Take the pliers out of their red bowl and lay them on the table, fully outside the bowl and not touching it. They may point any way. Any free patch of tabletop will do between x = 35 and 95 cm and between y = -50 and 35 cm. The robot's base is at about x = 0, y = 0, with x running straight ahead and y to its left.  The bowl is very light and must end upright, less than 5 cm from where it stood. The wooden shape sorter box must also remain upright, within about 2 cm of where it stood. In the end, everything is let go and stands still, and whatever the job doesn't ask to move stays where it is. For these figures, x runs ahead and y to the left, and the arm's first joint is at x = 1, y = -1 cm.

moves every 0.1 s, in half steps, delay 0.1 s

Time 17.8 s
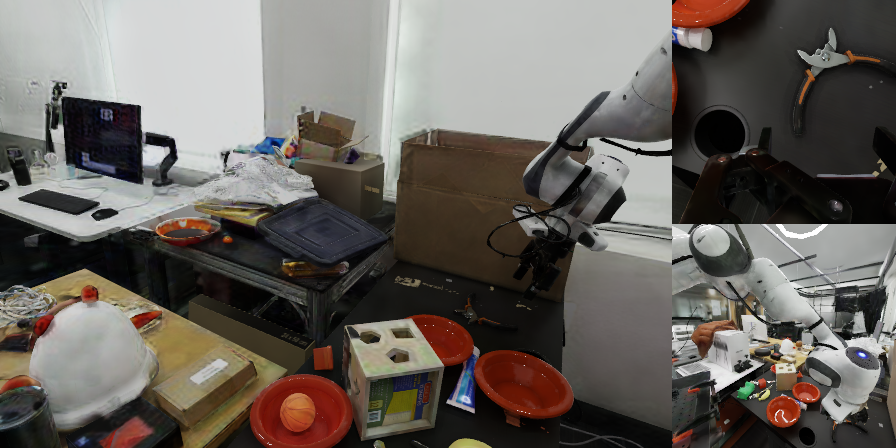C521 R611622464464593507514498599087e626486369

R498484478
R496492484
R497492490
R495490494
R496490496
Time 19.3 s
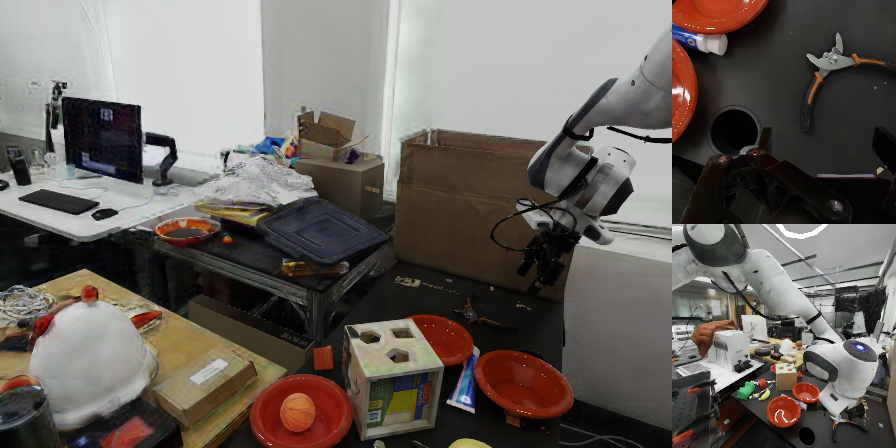C521 R611618461463593505514500599087e626481368

hold
hold
hold
hold
hold
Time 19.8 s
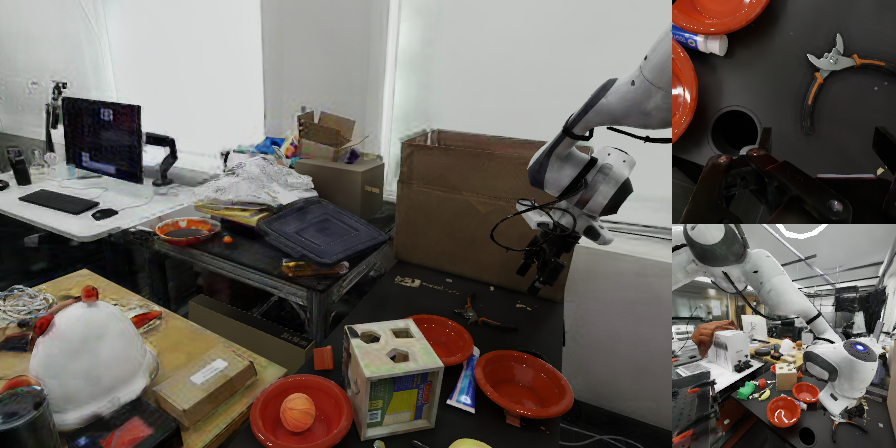C521 R611618460463593505514500599087e626481368

done
